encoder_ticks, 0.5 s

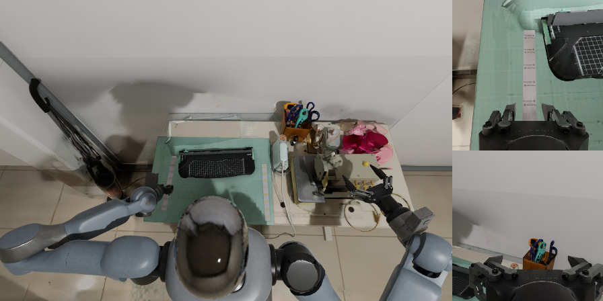R joints -122 54 121 121 64 -34 -54, 300 -450 367, 89 36 -28, 37 -93 2, 103. L joints -12 -2 74 -137 -111 20 -51, 346 281 18, 47 -2 -88, -6 -100 -1, 43. Camera -27 -36 1157, 45 3 -89, 3 -100 -2
663,2668,3427,3430,2781,1657,1429,103,1916,2027,2891,489,788,2273,1470,43

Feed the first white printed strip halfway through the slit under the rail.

663,2668,3427,3430,2781,1657,1429,103,1923,2018,2897,497,798,2263,1474,44
